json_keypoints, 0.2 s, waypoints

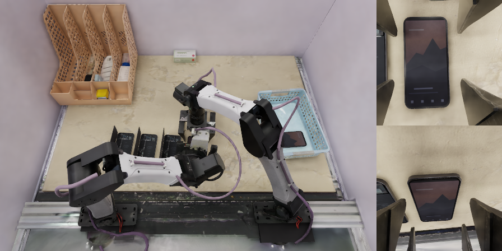R 285 -13 34, -3 -6 -100, -9 -99 6, 88. L 202 -5 49, 78 -10 -62, -13 -99 0, 88. Camera -111 33 859, 48 -1 -88, -2 -100 1
{"right": {"points": [288.9, -5.8, 153.4, 290.2, 40.5, 30.3, 280.0, -66.6, 37.1]}, "left": {"points": [108.6, 6.7, 123.9, 195.1, -58.4, 49.1, 208.7, 48.5, 49.5]}}

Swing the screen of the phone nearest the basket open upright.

{"right": {"points": [289.8, -6.6, 157.6, 294.1, 41.9, 35.3, 283.1, -65.7, 40.2]}, "left": {"points": [109.3, 5.8, 121.9, 197.5, -57.7, 47.7, 209.7, 49.6, 48.9]}}
